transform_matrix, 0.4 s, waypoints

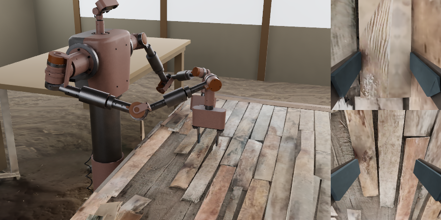R 578 -114 131, 0 1 -100, 100 0 0, 75. L 421 360 17, 0 -36 -93, -100 0 -1, 63. Camera 943 -1679 864, -32 88 -34, 94 34 0
right matrix: -0.001 1.000 0.000 0.578 1.000 0.001 0.012 -0.114 0.012 0.000 -1.000 0.131; gripper: 0.075
left matrix: -0.005 -1.000 0.005 0.421 -0.934 0.003 -0.358 0.360 0.358 -0.006 -0.934 0.017; gripper: 0.063

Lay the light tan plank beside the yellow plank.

right gripper: 0.073
left matrix: -0.005 -1.000 0.006 0.419 -0.934 0.002 -0.358 0.363 0.358 -0.007 -0.934 0.019; gripper: 0.074
